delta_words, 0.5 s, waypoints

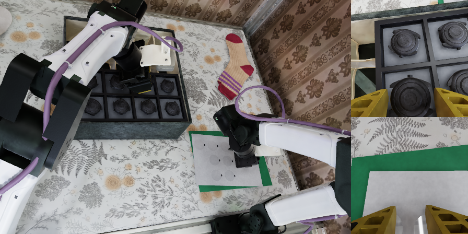R 521 687 304, 66 73 16, 13 10 -99, 26. L 158 591 428, 65 76 8, 10 2 -99, 40. Camera 723, 33 82 46, 93 -38 0

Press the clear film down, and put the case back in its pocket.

R right 1 down 8 near 11 tipnear 3 cw 1 close 1 L down 18 away 3 tipnear 1 tipleft 1 close 14
